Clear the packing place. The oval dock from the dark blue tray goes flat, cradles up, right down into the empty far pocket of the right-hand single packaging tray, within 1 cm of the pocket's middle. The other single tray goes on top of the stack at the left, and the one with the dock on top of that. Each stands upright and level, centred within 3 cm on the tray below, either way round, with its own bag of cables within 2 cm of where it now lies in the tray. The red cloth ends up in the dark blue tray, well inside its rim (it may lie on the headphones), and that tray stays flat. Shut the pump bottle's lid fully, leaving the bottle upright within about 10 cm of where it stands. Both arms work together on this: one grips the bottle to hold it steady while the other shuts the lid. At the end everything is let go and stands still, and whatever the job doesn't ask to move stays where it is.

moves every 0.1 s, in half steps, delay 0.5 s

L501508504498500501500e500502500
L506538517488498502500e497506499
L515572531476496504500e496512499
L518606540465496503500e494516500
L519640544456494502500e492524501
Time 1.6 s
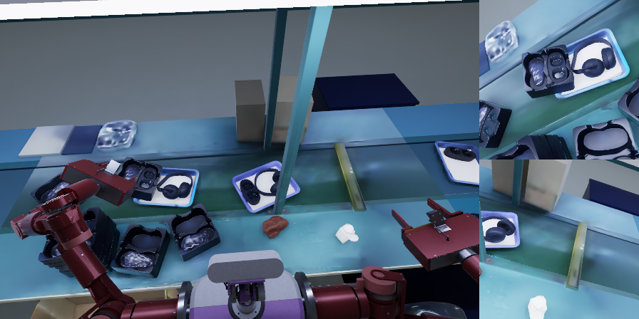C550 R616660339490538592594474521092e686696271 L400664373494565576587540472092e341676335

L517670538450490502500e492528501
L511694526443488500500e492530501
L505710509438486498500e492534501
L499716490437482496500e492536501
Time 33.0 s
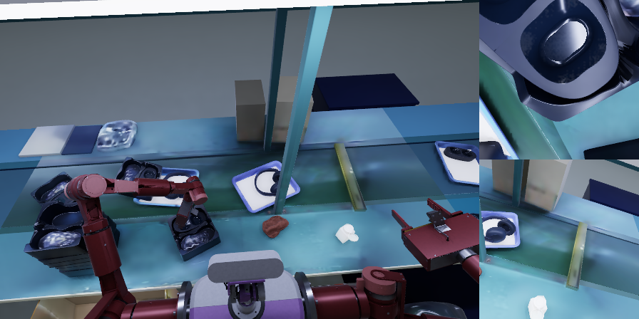C550 R616660339490538592594474521092e686696271 L429776389471596498498497400092e393648348

hold
hold
hold
hold
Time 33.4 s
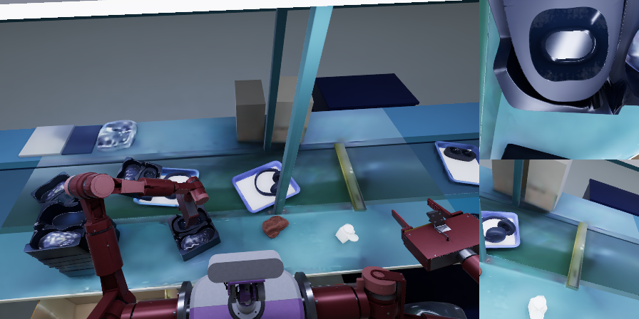C550 R616660339490538592594474521092e686696271 L428776388471596498547512413092e399643346

L500502500
L500504500
L498506501
L498506501501500497500
L500504500
L500504500
L501506502
L500506500499500498500
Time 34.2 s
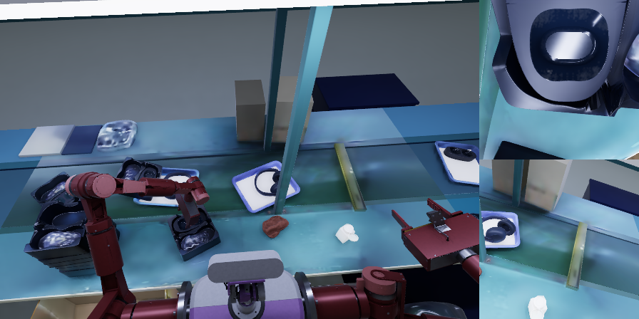C550 R616660339490538592594474521092e686696271 L428776389471596498547512413092e400643345

L500506500
L500504500
L500504500
L501506502499500498500
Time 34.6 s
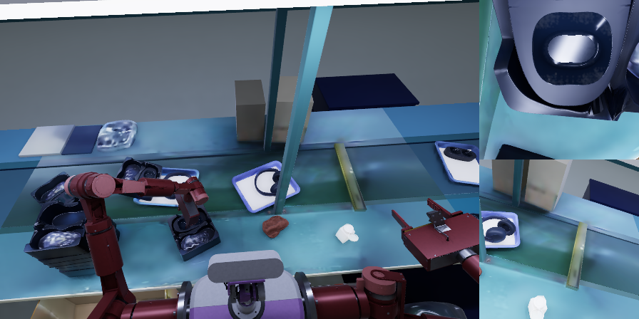C550 R616660339490538592594474521092e686696271 L428777389472596498547512413092e400643346

L501506502
L500504500
L500504500501500497500
L500506500
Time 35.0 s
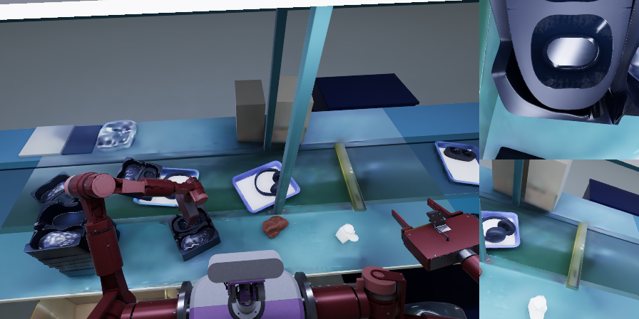C550 R616660339490538592594474521092e686696271 L428778389473596498548512413092e399644346

L498506501
L500504500
L500504500499500498500
L500506500
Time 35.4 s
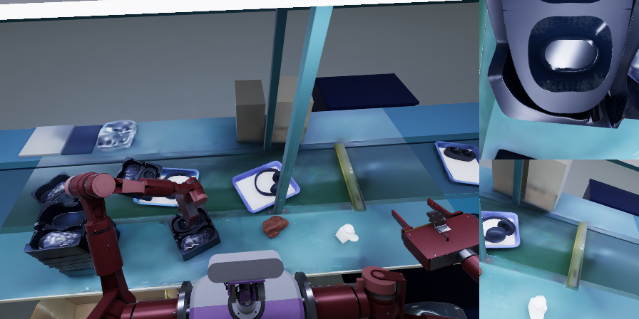C550 R616660339490538592594474521092e686696271 L429779390474597498548511413092e399644346

L500506500
L500506500
L500506500499500498500
L500504500
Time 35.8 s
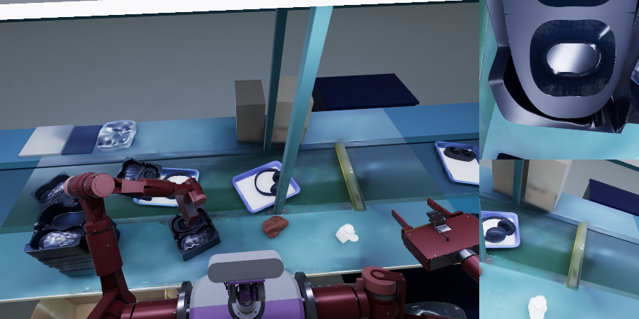C550 R616660339490538592594474521092e686696271 L428780390475597498548511413092e398644347

L500504500
L500506500501500497500
L500506500
hold
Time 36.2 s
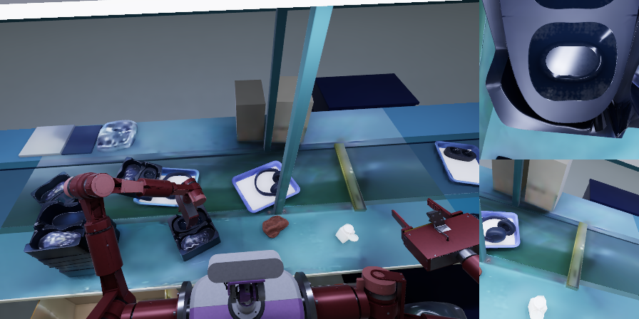C550 R616660339490538592594474521092e686696271 L428781390476597498548510413092e397645347

L501504502
L501506502499500498500
L500506500e489506504
L500504500
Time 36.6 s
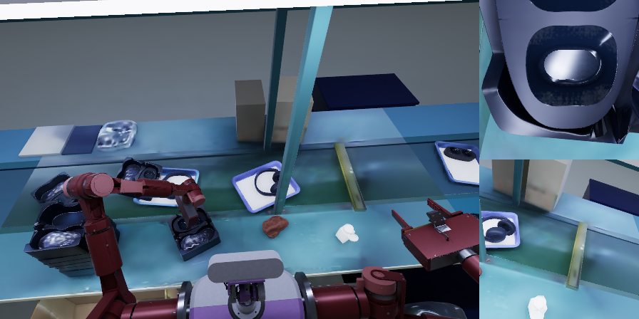C550 R616660339490538592594474521092e686696271 L428782390477597499548510413092e397645347

L500506500
L498506501499500498500
L500506500
L500504500
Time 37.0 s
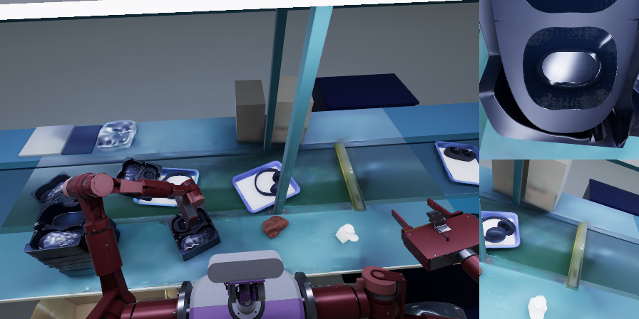C550 R616660339490538592594474521092e686696271 L428783390478597498548509413092e396646348

L500504500501500497500
L500506500
L500506500
L500504500
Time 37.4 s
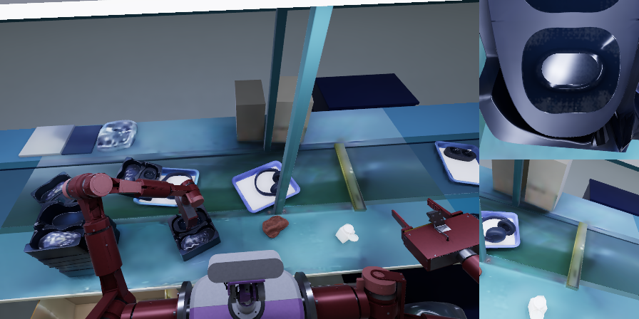C550 R616660339490538592594474521092e686696271 L428784390479598498548509413092e395647348

L500504500499500498500
L500504500
L500504500
L500506500
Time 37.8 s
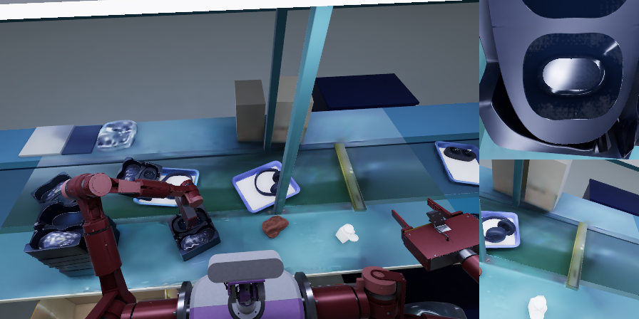C550 R616660339490538592594474521092e686696271 L428785390480598499548509413092e394647348

L498506501
L498506501
L500504500
L500504500499500498500
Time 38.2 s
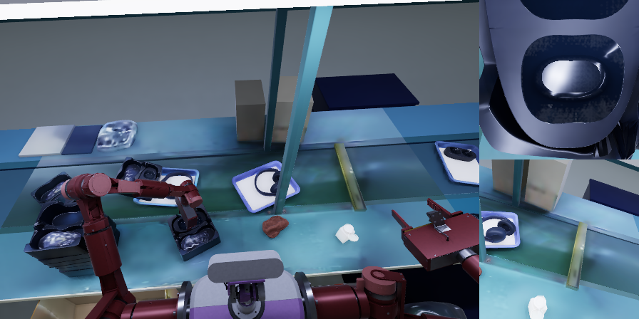C550 R616660339490538592594474521092e686696271 L428786390481598498549508413092e394648349

L500504500
L500506500
L500506500
L500506500
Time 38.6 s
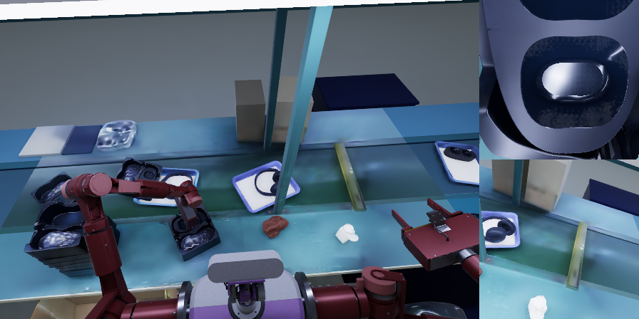C550 R616660339490538592594474521092e686696271 L428787390481598498548508413092e394648349

L500506500
L497504499
L497504499
L500506500
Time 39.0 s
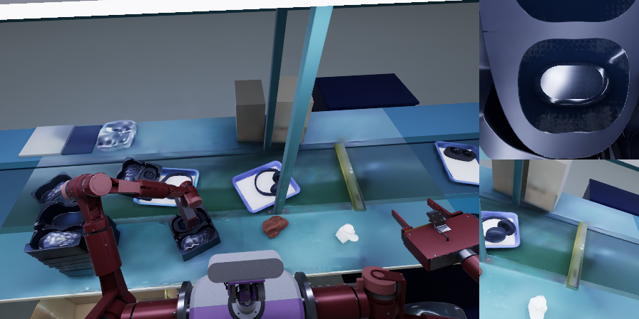C550 R616660339490538592594474521092e686696271 L428788390482598498549508413092e393649349

L500506500
L500504500
L500504500
hold
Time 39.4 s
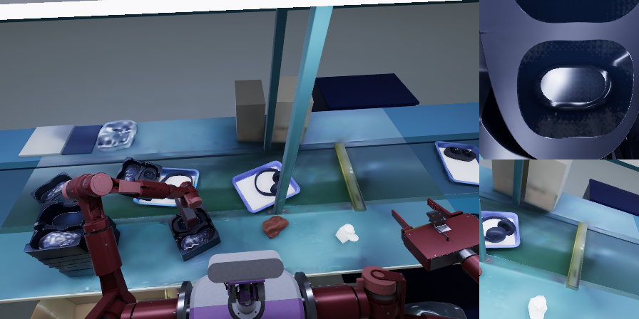C550 R616660339490538592594474521092e686696271 L428789390482598498549508413092e394649350

L498504501
L498506501
hold
L500502500
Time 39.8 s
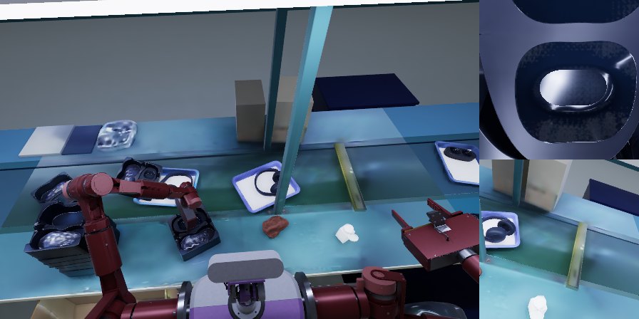C550 R616660339490538592594474521092e686696271 L428790390482598498548507413092e394650350

L500504500
L499504498
L499504498
L500504500
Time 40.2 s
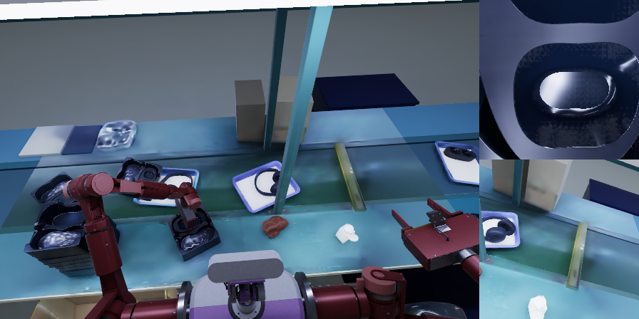C550 R616660339490538592594474521092e686696271 L427790390482598498548507413092e394650350

hold
hold
hold
L500498500
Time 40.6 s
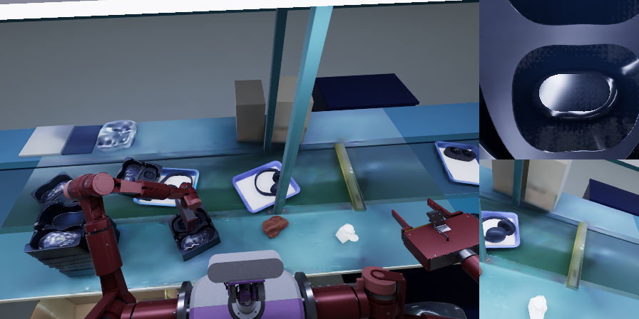C550 R616660339490538592594474521092e686696271 L427791390482598498548508413092e394650351

L500496500
L500496500
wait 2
L503500497500500500492
L504500494500500500492
L502498495
L499498498500500500460
L499500498500500500460
L500500500500500500460
L500500500500500500460
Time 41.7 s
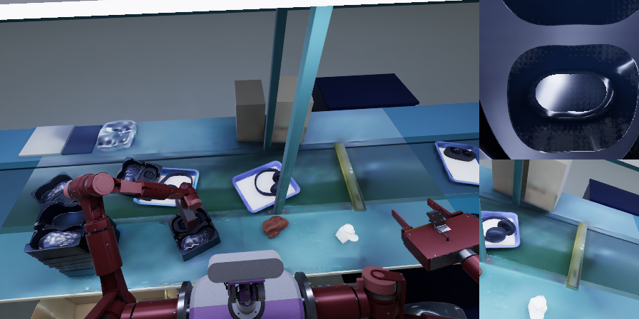C550 R616660339490538592594474521092e686696271 L428791390482598498548507413085e394650351

L500500500500500500460
L500496500499500496490
L500492500497500492490
L500490500499500490490
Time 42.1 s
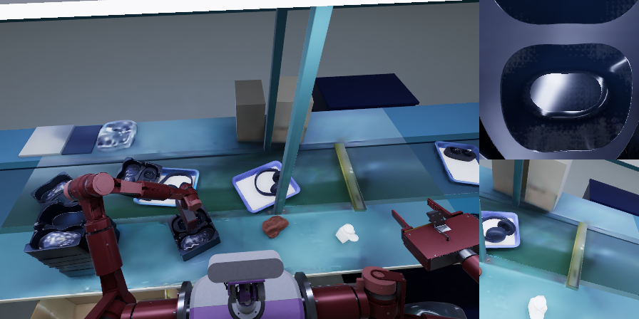C550 R616660339490538592594474521092e686696271 L428791389482598498548507413081e394650350

L500490500499500490490
L500492500498498488490
L500496500499498484490
L500498500501500483490
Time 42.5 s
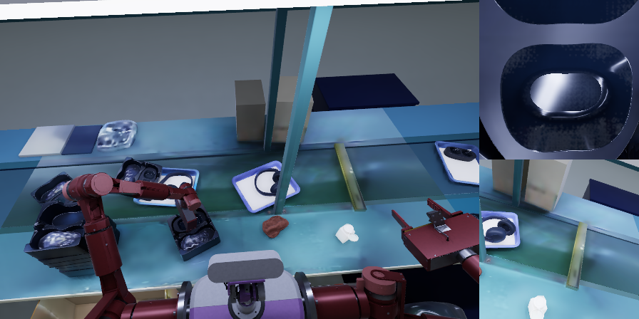C550 R616660339490538592594474521092e686696271 L428790389484599497549505413081e391650350

L500498500501500483490
L500500500503500484490
L500502500506500487490
L500502500505500490490
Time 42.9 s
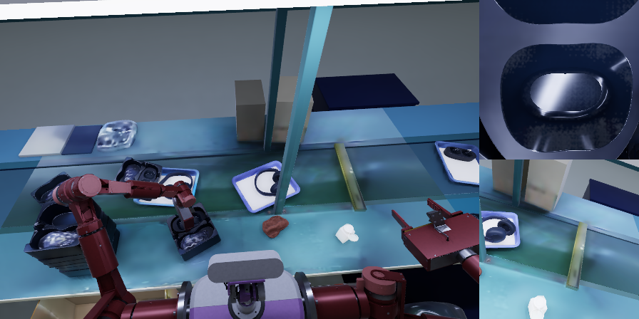C550 R616660339490538592594474521092e686696271 L427788389494600496550499413081e381651348

hold
hold
hold
hold
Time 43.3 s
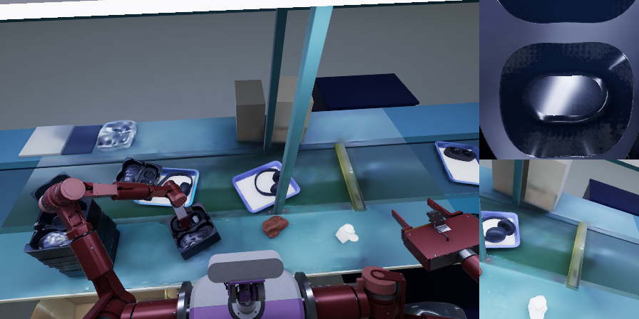C550 R616660339490538592594474521092e686696271 L427788389505600499549497413081e373653346

L502504499499502503490
L504508501498502505490
L504510501498500505490
L504510501497500503490
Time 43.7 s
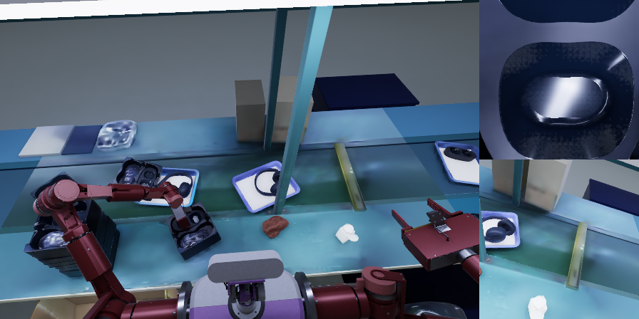C550 R616660339490538592594474521092e686696271 L428788389506600499549497413081e372653345

L503506501
L502506499499500503490
L502508499
L502506499
L500500500
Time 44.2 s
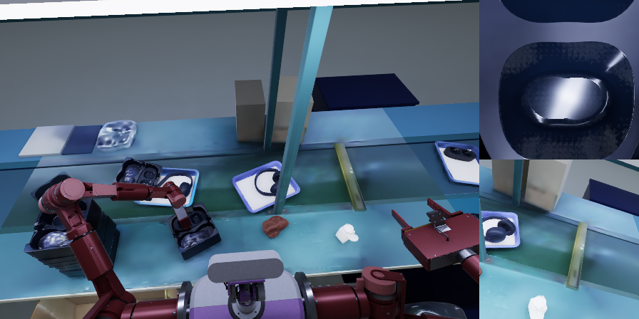C550 R616660339490538592594474521092e686696271 L429790390503600498549497413081e374653347

hold
hold
hold
hold
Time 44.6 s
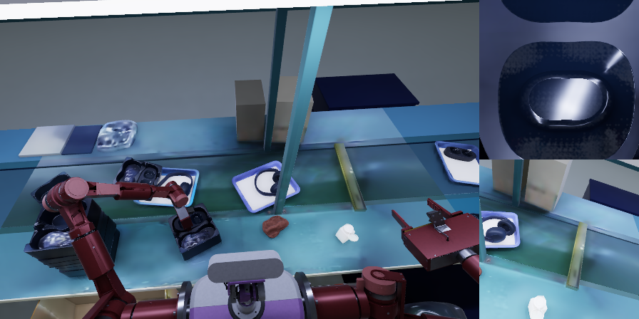C550 R616660339490538592594474521092e686696271 L429790390502600497549497413081e377653347

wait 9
L501504497505500502490
L502504495508500506490
L501502497506502504514
L500500500503502501512
L499502498500500500508
hold
hold
hold
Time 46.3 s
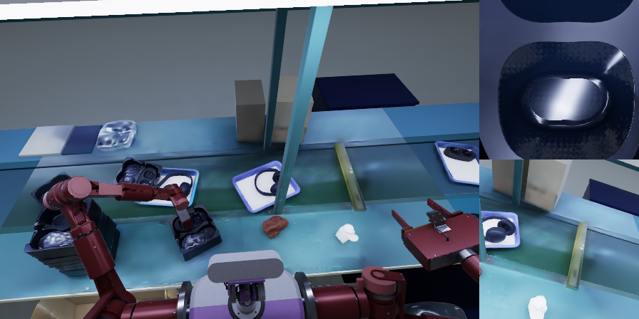C550 R616660339490538592594474521092e686696271 L430791390500600501549501413084e379651347

L498474501
L496448501
L485438505
L473438507
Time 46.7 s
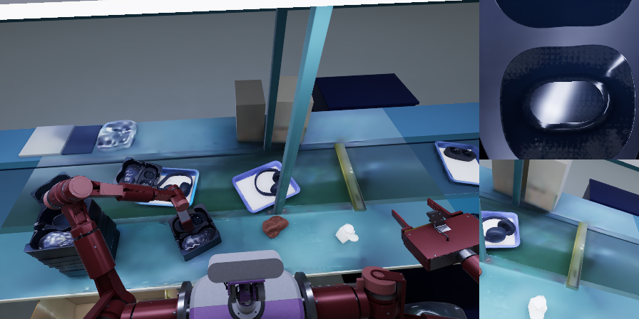C550 R616660339490538592594474521092e686696271 L429791389500600502548501412093e379651347

L480464505
L495490504
hold
hold
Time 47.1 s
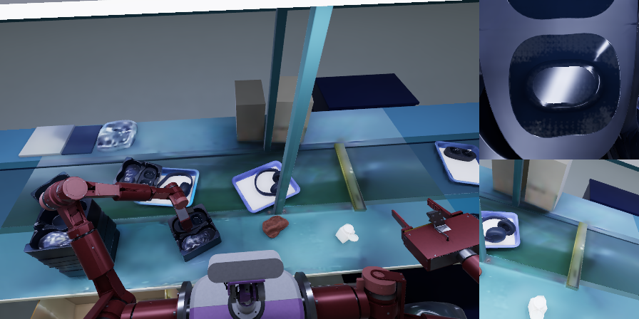C550 R616660339490538592594474521092e686696271 L427782389499600500548501413093e376648343

hold
hold
L492502496497498503460
L485504493496498506460
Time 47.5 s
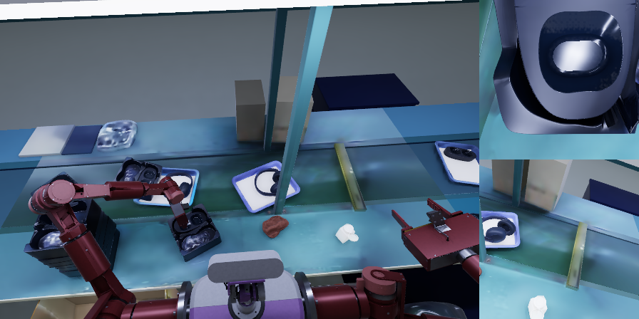C550 R616660339490538592594474521092e686696271 L425779390499600501549501413093e373646341

L482508491496498506460
L482508491494498506460
L482506491494498508460
L482508491496498508474
L487510494498498505494
L492512496
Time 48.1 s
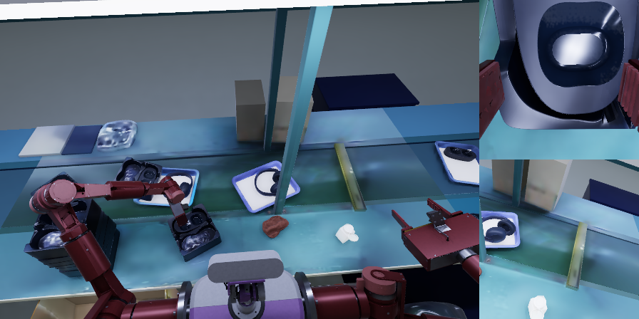C550 R616660339490538592594474521092e686696271 L423779389497600499550500413042e374647341

L496514499
L498514501
L500512500
L499510498
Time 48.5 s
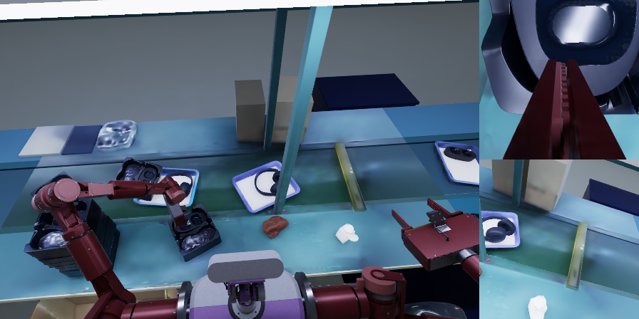C550 R616660339490538592594474521092e686696271 L420781387492600495550500414000e376647342

L499510498
L502510499
L500510500
L500510500
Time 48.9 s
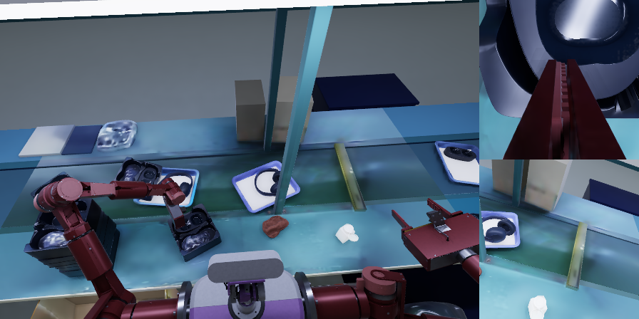C550 R616660339490538592594474521092e686696271 L419784387492600495551500414000e376648343

L500510500
L500510500
L500510500
L500512500
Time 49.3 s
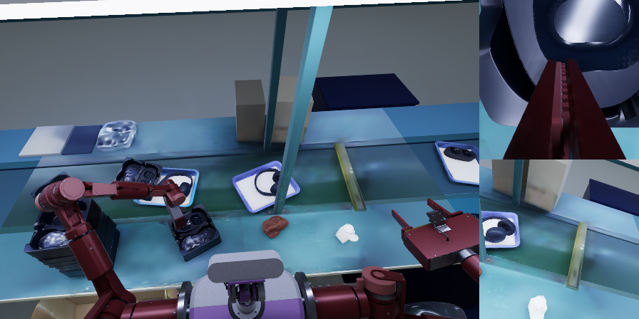C550 R616660339490538592594474521092e686696271 L419785387492600495551500414000e377649344

L502512499
L500500500
L500500500
L499494498
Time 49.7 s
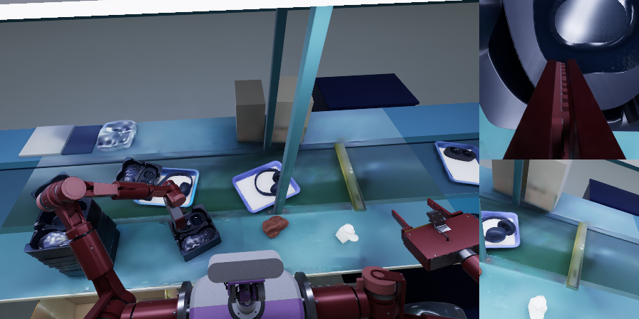C550 R616660339490538592594474521092e686696271 L419787387491599495551500414000e377649345

L499490496
L499494498
hold
hold
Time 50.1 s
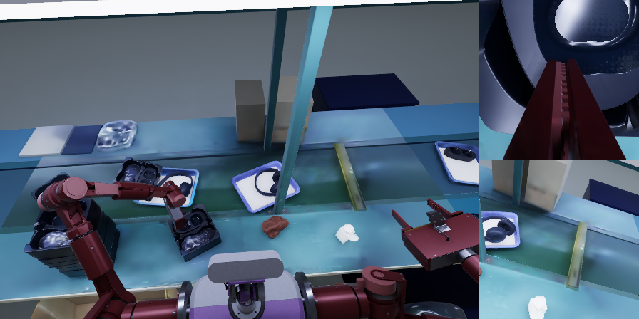C550 R616660339490538592594474521092e686696271 L418787387491599495551501414000e377649345

hold
L509490508501500497500
L517480518504500494500
L520486521
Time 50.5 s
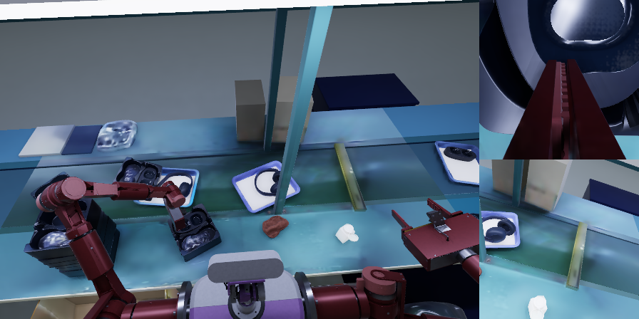C550 R616660339490538592594474521092e686696271 L418787386492600495551500414000e377649345

L520496521
L521502518
L522504516
L523504518
L521504518
L515502512
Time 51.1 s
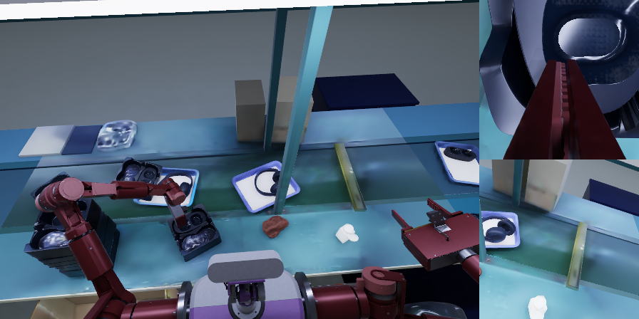C550 R616660339490538592594474521092e686696271 L422784390494600497551501414000e377649345

L515502512
L518504517
L521506518
L520506516
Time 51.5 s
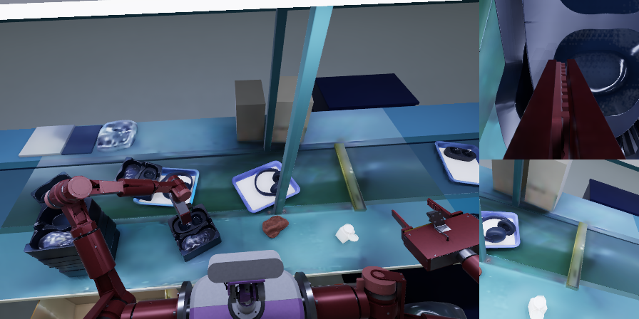C550 R616660339490538592594474521092e686696271 L427785394494600497551501414000e381651348

L520504514
L517504513
L514502510
L509506508
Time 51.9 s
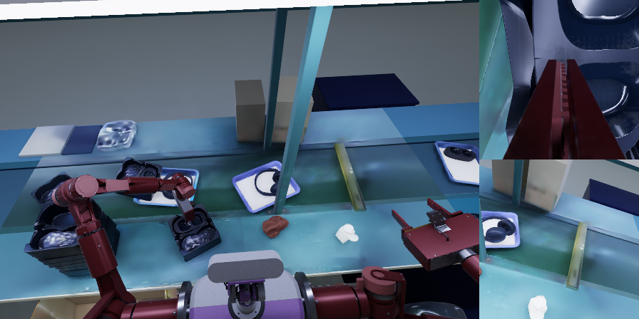C550 R616660339490538592594474521092e686696271 L430786397494600497551501414000e384653350

L506512506
L505514502
L503514501
L503510501
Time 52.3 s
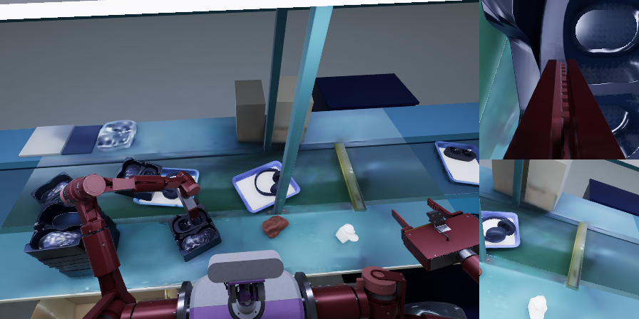C550 R616660339490538592594474521092e686696271 L434786400494600497551501414000e387655352

L503508501
L500508500
L500510500
L500508500
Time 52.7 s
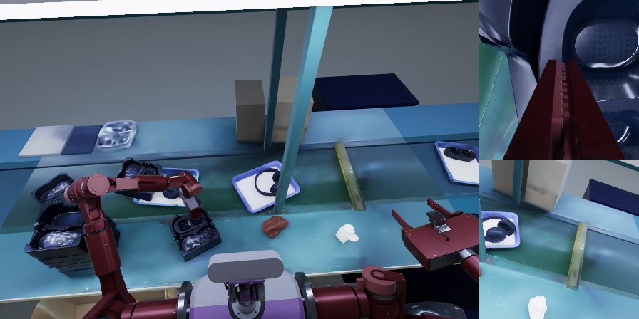C550 R616660339490538592594474521092e686696271 L435789400494600497551500414000e388656353

L500506500
L500506500
L500508500
L500508500
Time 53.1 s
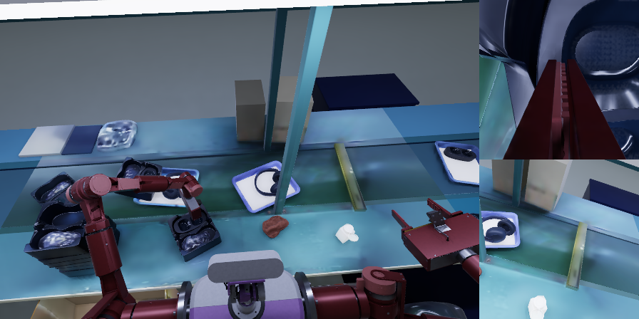C550 R616660339490538592594474521092e686696271 L435790401494600497551500414000e389657354

L500500500
L500500500
L501492497
L501484496
L499488496
L499494498
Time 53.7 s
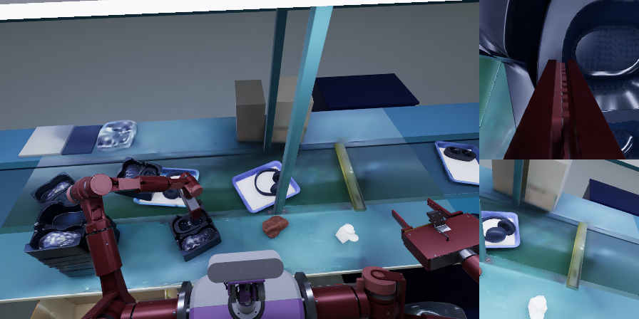C550 R616660339490538592594474521092e686696271 L435790401494600497551500414000e389657354

hold
hold
hold
L499480498500500500540
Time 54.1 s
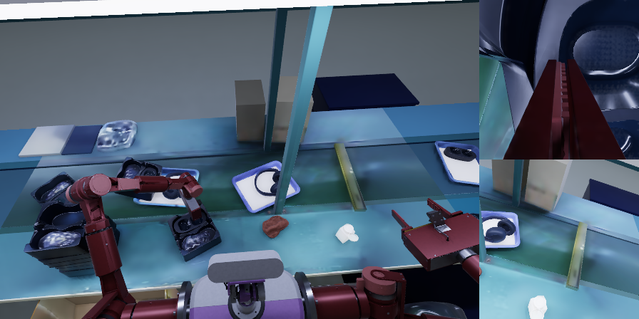C550 R616660339490538592594474521092e686696271 L435789400494600497551500414000e389656353

L499458496500500500540
L495460485501500504540
L491472474503500509540
L490484478503500508540
L493490486501500504519
L495494487499500504500
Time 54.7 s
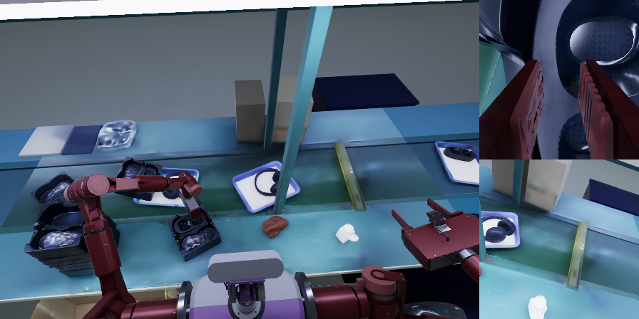C550 R616660339490538592594474521092e686696271 L434784399494600497551501414046e388653351

L496492489
L497494491
L497496492501500502500
L498496494
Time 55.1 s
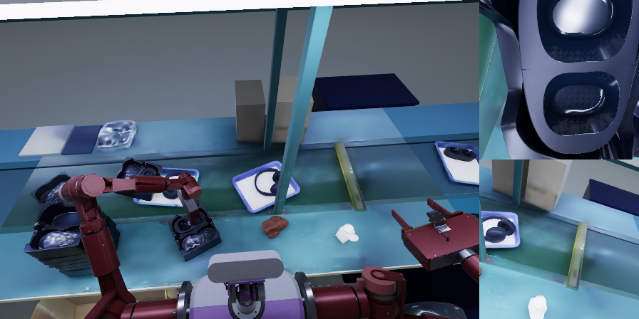C550 R616660339490538592594474521092e686696271 L433781395490599498551503414092e389649349

L498496494501500502500
L498496494
L498496494501500502500
L496498495
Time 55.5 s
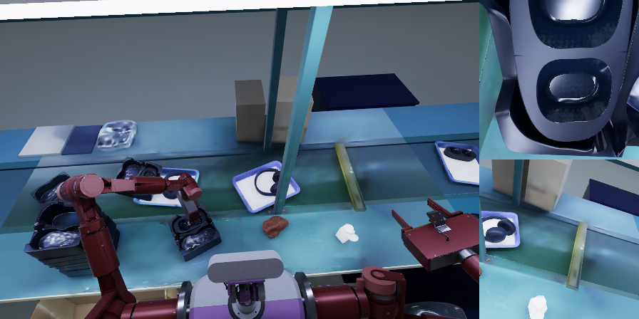C550 R616660339490538592594474521092e686696271 L433780393488599498551504414092e389647347

L498498494
L499498496501500502500
L499498496
L499496496
